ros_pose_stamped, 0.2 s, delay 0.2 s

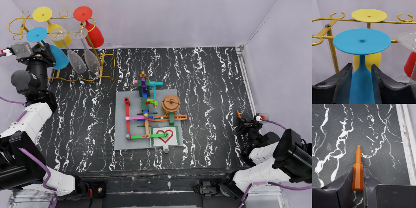R 310 -456 21, 96 1 -27, 1 -100 0, 14. L 538 426 304, 96 12 25, 12 -99 1, 31. Camera 73 -3 839, 37 -2 -93, -2 -100 1
right_pose: {position: {x: 0.3098, y: -0.4557, z: 0.0207}, orientation: {x: -0.795, y: -0.001, z: -0.606, w: 0.003}}
right_gripper: {position: 0.0145}
left_pose: {position: {x: 0.5383, y: 0.4259, z: 0.3036}, orientation: {x: -0.609, y: -0.042, z: -0.791, w: 0.046}}
left_gripper: {position: 0.0306}

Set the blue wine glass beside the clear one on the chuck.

right_pose: {position: {x: 0.3096, y: -0.4557, z: 0.0207}, orientation: {x: -0.795, y: -0.001, z: -0.606, w: 0.003}}
right_gripper: {position: 0.0000}
left_pose: {position: {x: 0.5529, y: 0.4276, z: 0.3081}, orientation: {x: -0.605, y: -0.038, z: -0.794, w: 0.055}}
left_gripper: {position: 0.0298}
